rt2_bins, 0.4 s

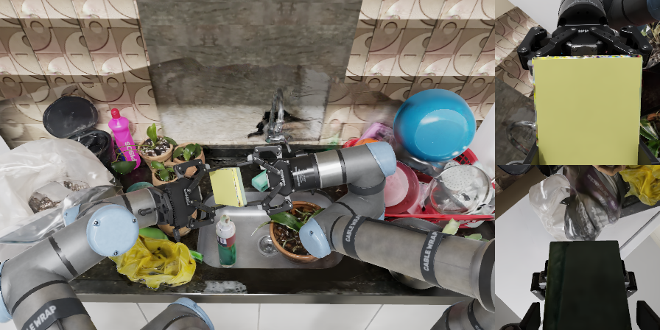R 337 65 388, -6 97 -21, -64 -20 -74, 88. L 356 105 362, 52 -82 -23, -64 -19 -74, 81. Camera -155 46 957, 70 0 -72, 1 -100 0

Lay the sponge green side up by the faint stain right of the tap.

0 127 132 128 128 128 128 0 128 128 128 128 128 128 134
